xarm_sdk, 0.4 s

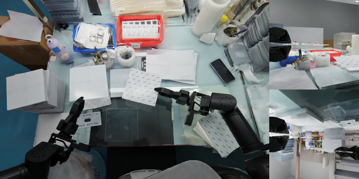R 431 -85 108, 37 92 -9, 3 8 100, 3. L 379 280 182, 93 -37 -6, -6 2 -100, 3. Camera 211 26 849, 29 1 -96, -4 -100 -2
right.set_servo_cartesian([431.3, -84.8, 108.2, 95.2, 0.0, 158.1])
right.set_gripper_position(24)
left.set_servo_cartesian([379.2, 279.9, 181.8, -93.6, -0.2, -111.6])
left.set_gripper_position(24)

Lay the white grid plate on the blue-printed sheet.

right.set_servo_cartesian([447.2, -67.4, 93.9, 95.6, 0.2, 160.4])
right.set_gripper_position(0)
left.set_servo_cartesian([376.2, 263.8, 168.4, -93.8, 0.2, -112.0])
left.set_gripper_position(0)
